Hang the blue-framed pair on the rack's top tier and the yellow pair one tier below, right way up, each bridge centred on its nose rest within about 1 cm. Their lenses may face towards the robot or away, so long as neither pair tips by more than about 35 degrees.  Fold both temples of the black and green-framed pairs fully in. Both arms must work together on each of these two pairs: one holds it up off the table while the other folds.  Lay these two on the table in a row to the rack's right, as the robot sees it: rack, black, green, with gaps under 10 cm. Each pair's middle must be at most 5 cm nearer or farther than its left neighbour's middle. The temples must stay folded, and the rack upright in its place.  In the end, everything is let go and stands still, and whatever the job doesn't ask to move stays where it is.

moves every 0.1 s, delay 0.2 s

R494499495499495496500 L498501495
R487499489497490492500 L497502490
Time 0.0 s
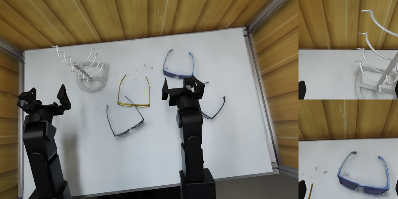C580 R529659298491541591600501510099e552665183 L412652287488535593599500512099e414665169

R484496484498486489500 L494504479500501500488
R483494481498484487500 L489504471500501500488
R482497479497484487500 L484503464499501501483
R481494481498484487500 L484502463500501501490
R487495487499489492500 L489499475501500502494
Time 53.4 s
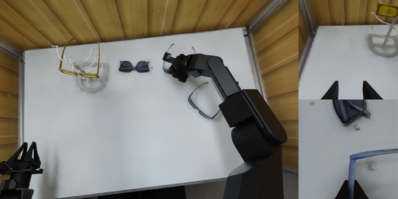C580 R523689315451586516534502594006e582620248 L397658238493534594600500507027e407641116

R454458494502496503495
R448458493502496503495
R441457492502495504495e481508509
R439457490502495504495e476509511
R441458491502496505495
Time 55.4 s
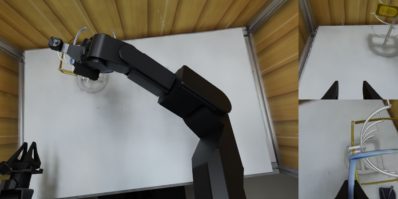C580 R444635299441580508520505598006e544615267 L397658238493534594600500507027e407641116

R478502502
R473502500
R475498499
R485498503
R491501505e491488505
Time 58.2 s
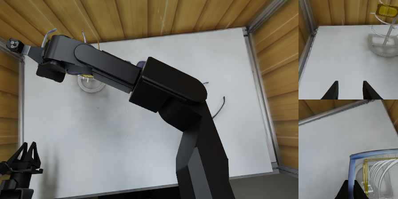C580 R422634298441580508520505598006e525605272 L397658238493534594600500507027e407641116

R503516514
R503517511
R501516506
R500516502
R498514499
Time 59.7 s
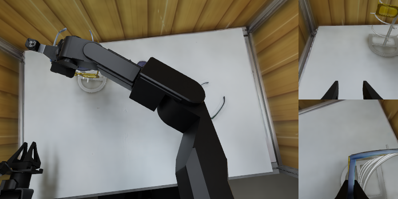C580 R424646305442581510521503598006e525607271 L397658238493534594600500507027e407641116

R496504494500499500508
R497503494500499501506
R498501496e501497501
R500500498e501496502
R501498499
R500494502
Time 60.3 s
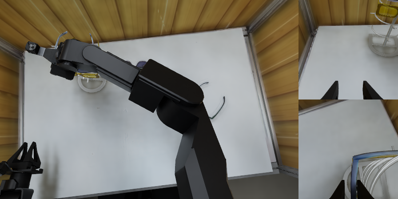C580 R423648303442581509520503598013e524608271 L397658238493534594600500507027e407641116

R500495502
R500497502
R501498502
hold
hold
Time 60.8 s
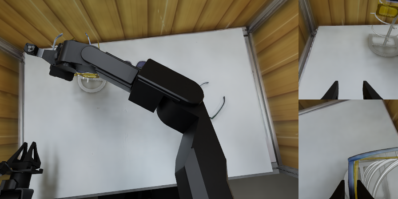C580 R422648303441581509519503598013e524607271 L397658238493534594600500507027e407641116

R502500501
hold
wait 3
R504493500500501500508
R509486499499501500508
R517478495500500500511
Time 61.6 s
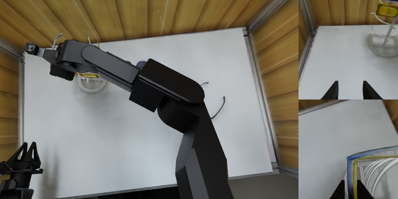C580 R423647303441580509520503598014e525607271 L397658238493534594600500507027e407641116

R522472494501500500507
R524479483501499501505
R523488475
R520495471
R524507475498500499500
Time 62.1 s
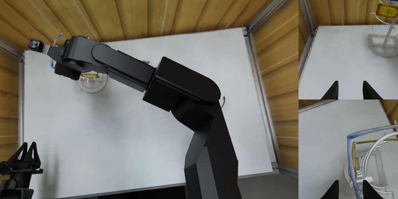C580 R433638300443581511522502598026e535606272 L397658238493534594600500507027e407641116

R530511481498502498500
R535512485499504498500
R523509490
R521509490499501498500
R525511491499503498500
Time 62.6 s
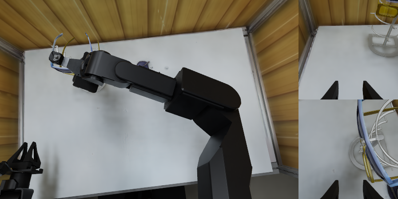C580 R447640292445583512526503597026e549611268 L397658238493534594600500507027e407641116

R534515489499504497500
R527514494499503497500
R522511493499502498506
R525511491499503498506
R535515489499504497500
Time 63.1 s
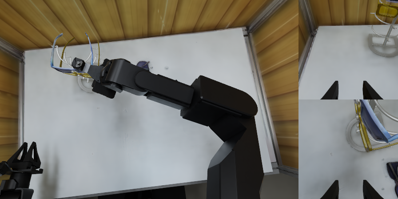C580 R459644289449585514531503595027e560613264 L397658238493534594600500507027e407641116

R527513494499504497500
R523510493499503498500e520497492
R524510491500503498500e522496491
R537516488499503495500
R526512494499503497500
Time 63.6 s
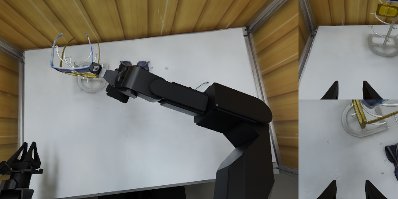C580 R471648286452586516537503593031e570614260 L397658238493534594600500507027e407641116

R522514490498502498500
R525515489498503497500
R536517488499504496500
R526513493499503497500
R523512491499503497506
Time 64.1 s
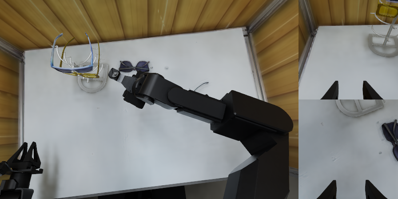C580 R485653284458589517542503591031e581612254 L397658238493534594600500507027e407641116

R525512491499503497506
R535516488498504497500
R527513493499504497500
R523513491499503497500
R524512490499502498500
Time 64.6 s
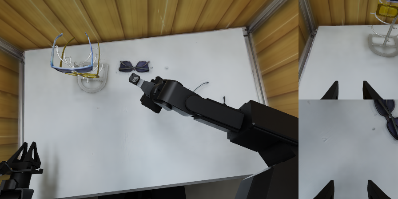C580 R500658281464591519549501587036e592610246 L397658238493534594600500507027e407641116

R536517488498504496500
R529514493498504496500
R523512492499503497500
R524512491499503498500
R536517488498504496500
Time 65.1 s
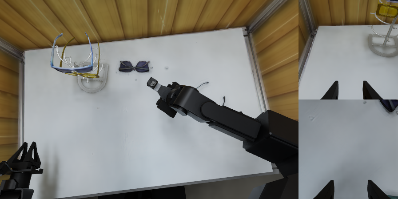C580 R513662278469593520554500584036e600607239 L397658238493534594600500507027e407641116

R528513493498503496500
R524511492499503497506
R526513491499503497506
R538517488498504495500
R528512493499503496500
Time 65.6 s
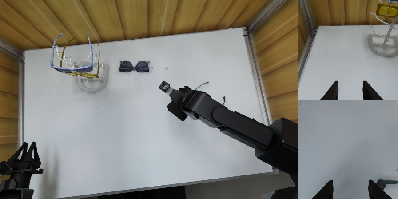C580 R524666275472594521558499581040e606604232 L397658238493534594600500507027e407641116

R525513494498503497500
R529515492498504497500
R541519490498506495500
R533516494498505495500e509495484
R529516493497504496500e507497487
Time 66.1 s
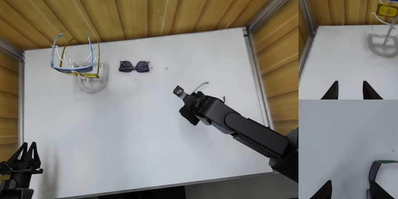C580 R537670272477595522563497578041e612599225 L397658238493534594600500507027e407641116

R527515495499504497500
R532514495499505496500
R532513496498505495500
R520511497498503497500
R515510497499502498505
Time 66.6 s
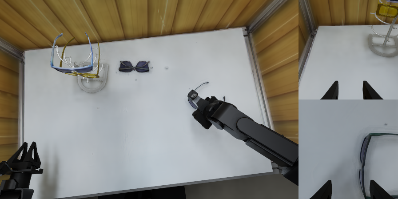C580 R550675269483596521567496574041e616595219 L397658238493534594600500507027e407641116

R516510495499502498505
R518510495498502497500
R517510496498502497500
R514509497499502498500
R514509495498502498500
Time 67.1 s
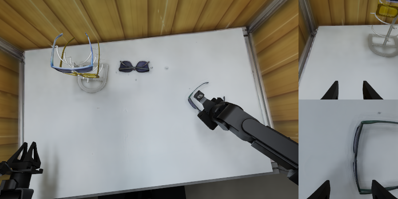C580 R555677269485596522569495572045e617592217 L397658238493534594600500507027e407641116

R515510495498502497500
R514510496498502497500
R511509495498501498500
R509508496
R508507496
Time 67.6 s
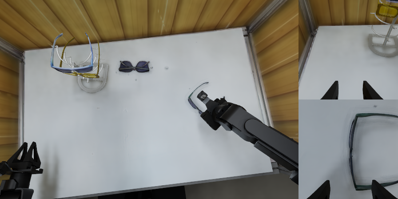C580 R559678268486597522570494571045e618591216 L397658238493534594600500507027e407641116

R507507496
R506507496
R506507496
R505505497
R503503499
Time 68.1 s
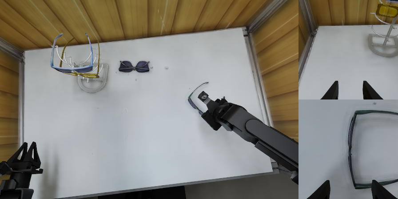C580 R560678268487597521570494571045e618591216 L397658238493534594600500507027e407641116

R501501500
R501501500
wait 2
R497506503496500497500
R494512507491500495500
R485519516489500496500
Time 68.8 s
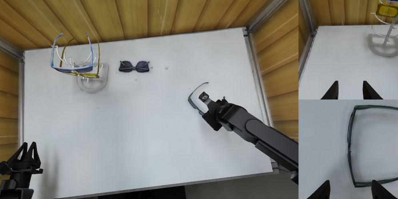C580 R562680267489598519570494571045e617592217 L397658238493534594600500507027e407641116

R478521522487501496500
R485524517491501497500
R490523513
R497520506499500499500
R499514505
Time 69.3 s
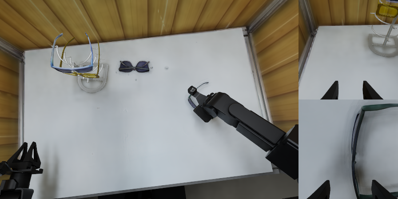C580 R557690271497600500570502571045e610603226 L397658238493534594600500507027e407641116

R493512503
R491510501
R494510500
R495510500
R494510500
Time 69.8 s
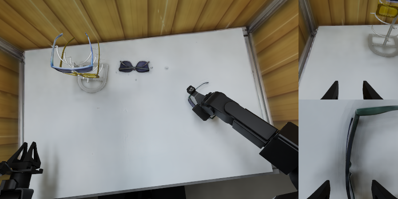C580 R558696272500600500571501570045e608606228 L397658238493534594600500507027e407641116

R493510500
R493509500
R493506500
R493503501
R494502500
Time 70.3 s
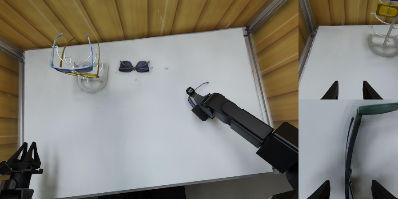C580 R558700272500600499571501570045e607608228 L397658238493534594600500507027e407641116

R493501501
R493501501
R493501501
R495501501
R498500500
hold
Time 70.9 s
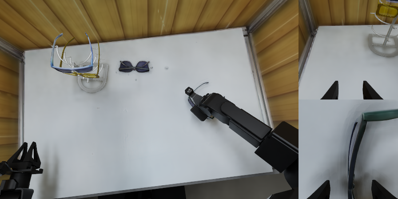C580 R557700272499600499571501571045e606609229 L397658238493534594600500507027e407641116

hold
R499500500499500500460
R499500500499500500460
R499500501500501501469
R500499501500500500489
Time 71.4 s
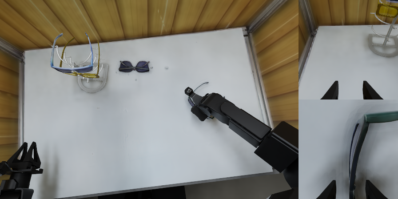C580 R557700272499600499570501571022e606609229 L397658238493534594600500507027e407641116

hold
hold
hold
R500493500
R500486500
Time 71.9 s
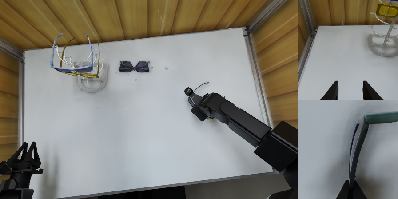C580 R557701272499600499570501571004e606609229 L397658238493534594600500507027e407641116

R497474501502499501497
R496463503504498502497
R491465505509493504497
R485472506513489506497
R481481502513487506497
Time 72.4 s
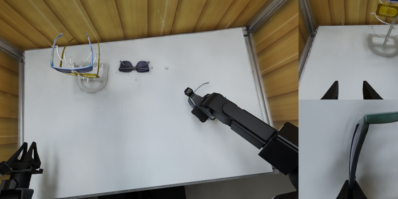C580 R556694271498600500569502573004e608606228 L397658238493534594600500507027e407641116

R482485500513486506497
R485488499513486506497
R487491495512487506497
R488492495512487505497
R487492495512487505497
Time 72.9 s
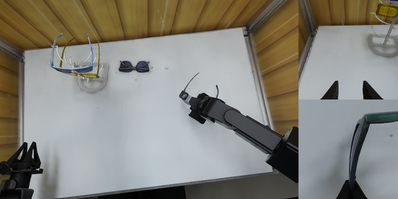C580 R547686274485596522552489585004e611602225 L397658238493534594600500507027e407641116

R486492494512487505497
R488493494511486505497
R488493493511486505497 L510498504500505500500
R490493495512487505497e504500490 L519497507500509500500
R489494494511487505497 L529494511500514500500
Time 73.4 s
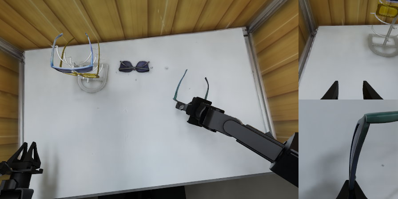C580 R540683275469587538532472590004e612601223 L397658238494534594600500507027e407641116

R490493496511488506497 L534492515500518501500
R494492500508493504497 L524489514502513502500
R496493499508493502497 L525488514503513501496
R492493498511489504497 L533489514502516500500
R495494497507493503497 L525489513502513501500
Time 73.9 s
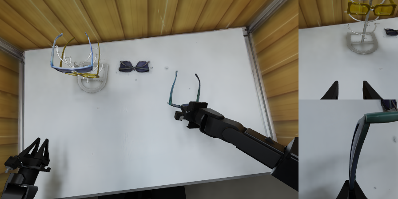C580 R534681274453576545517458589004e613602220 L409659242513536592599499487027e400642120

R497496497507493502497 L523489513502513501500
R493495497511489504497 L531490512501517500500
R497498497506493503497 L523490512502513501500
R499501497506494502497 L521492512502513502494
R495497500510490504497 L530494511501517501494
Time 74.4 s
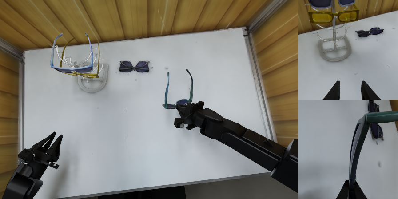C580 R529677274440564548506444582004e613603220 L423655247535535587593499463023e393644128

R498501498506493502497 L520494512502512501500
R498501499507494502497 L518496512501511501500
R492498499511490504497 L527500510499516501500
R489498498511488505497 L533495516501520501495
R488499498511488505497 L531494518501519502495
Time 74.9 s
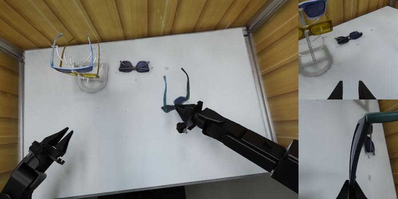C580 R526675274429552547498431573004e613604219 L435653250554534577582499443017e387646140

R489499499512488505497 L532497515499519502494
R489500498512488505497 L533496515500519501500
R489500499511488505497 L531497516501519502500
R489499499511488505497 L531498516500518501500
R494501501507493502497 L518500513500511501500
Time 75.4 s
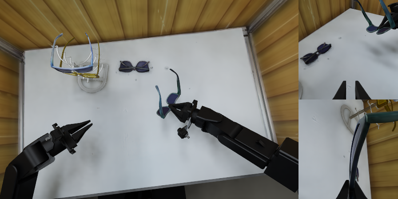C580 R519672273414534538491416554004e611608221 L454649256577533554558500418010e381649164

R494500502507494502497 L519499512500511501500
R491496500511490504497 L529499511499515500500
R492498502507493503497 L524496514500511500500
R491498503507493503497 L523495515500510500500
R491493503511490504497 L527499510499514500500
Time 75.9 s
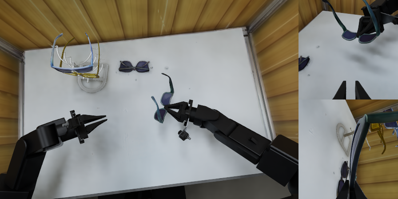C580 R515672272407523528489409539004e608612223 L466648260588534534536501407010e381649184

R492496505509493503497 L525497513500511500500
R491496505508493503497e492512503 L521495514500509500490
R491495503509492504497 L519499509499509501490
R490493507509494505497 L520499511500509501500
R490497502509492503497 L512496508500505499500
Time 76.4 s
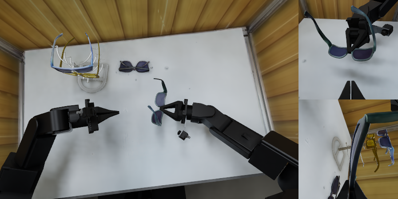C580 R511670271402515515489404524004e605616225 L476647264593534516517500402001e385648200

R491496503509492503497 L503501505
R491494506508494503497 L500502502
R494494507506497502497
R495494505506497502497
R495494504507495502497
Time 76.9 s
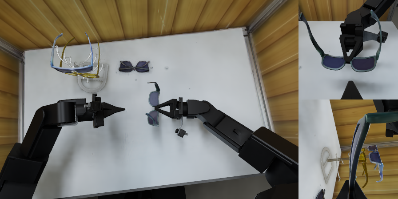C580 R506669270400507504493401511004e600621227 L480646266593534511512500401000e387647207

R492494505507495503497
R492493507507496503497
R494495506505497502497
R498496506503499501497
R500496505
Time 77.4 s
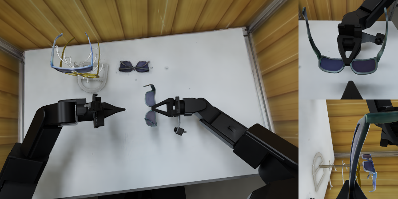C580 R503668270400503496497400503004e598623229 L481646266593534510511499401000e387647207

R500496504
R500495504
R500495504
R500496503
R500498501
hold
